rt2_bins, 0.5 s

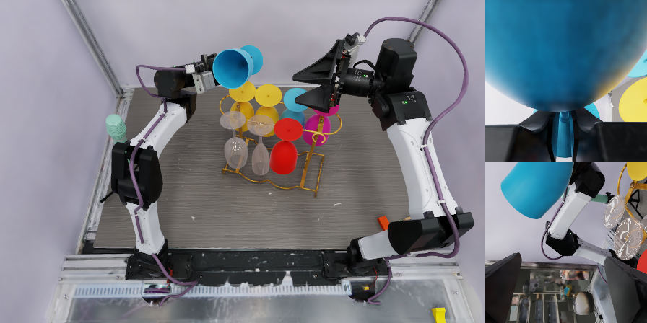R 304 -98 468, 35 93 -10, 17 -17 -97, 86. L 420 23 441, -5 -96 27, -58 -19 -79, 9. Camera -170 25 965, 50 2 -87, -1 -100 -2

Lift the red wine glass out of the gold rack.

0 126 127 121 112 98 129 0 168 133 102 133 164 136 255
